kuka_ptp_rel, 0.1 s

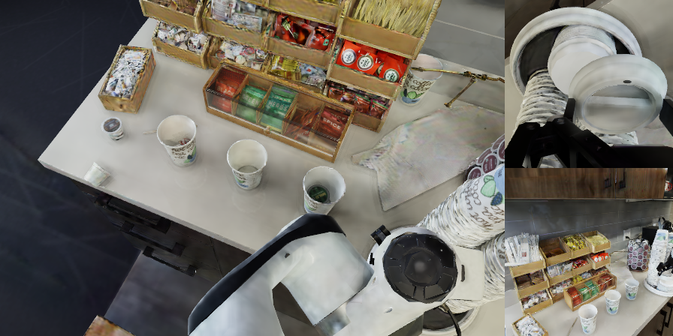R joints -26 -13 -1 -147 1 157 -1, 472 -241 150, 34 -18 -92, 48 88 1, 82. Camera 196 -82 848, 41 22 -88, 46 -89 0

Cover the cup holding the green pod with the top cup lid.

PTP_REL {A1 0.26, A2 -0.27, A3 1.43, A4 0.19, A5 -0.45, A6 -0.52, A7 2.05}
GRIP(42.6)
